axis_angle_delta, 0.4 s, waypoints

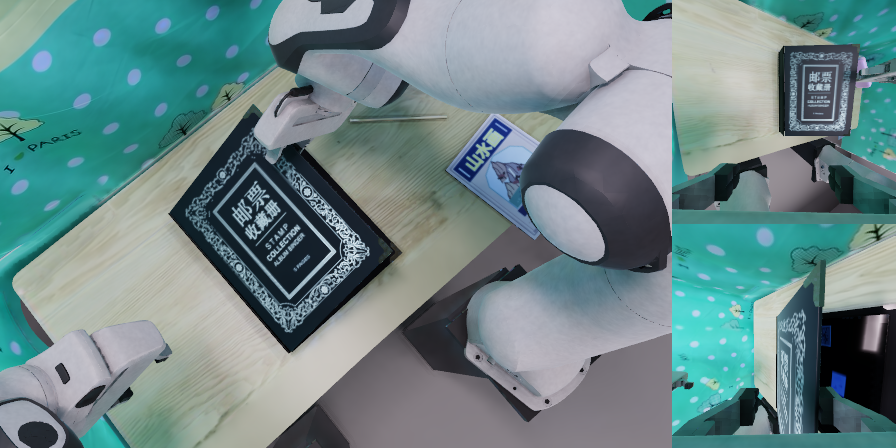R 429 -101 187, -12 76 -64, 4 -64 -77, 46. L 280 233 298, -15 -50 -85, 3 -87 50, 75. Camera 146 31 1056, 16 -14 -98, -64 -77 0

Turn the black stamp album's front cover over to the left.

right position: -0.2 4.0 3.8; rotation: -0.99 0.06 -0.13 6.6; gripper: 3.8
left position: 0.0 0.0 0.0; gripper: 7.6
